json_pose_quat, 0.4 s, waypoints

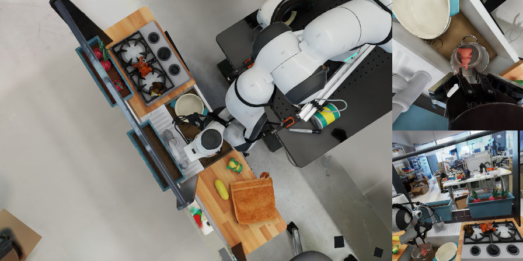R 614 69 -10, 10 7 -99, -66 75 -1, 36. Camera 627 10 1473, -2 -1 -100, -84 55 1
{"arm": {"position": [0.614, 0.069, -0.010], "rotation": [0.058, -0.353, 0.934, 0.014], "gripper": 0.036}}

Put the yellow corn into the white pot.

{"arm": {"position": [0.595, 0.116, 0.063], "rotation": [0.044, -0.481, 0.875, -0.022], "gripper": 0.041}}
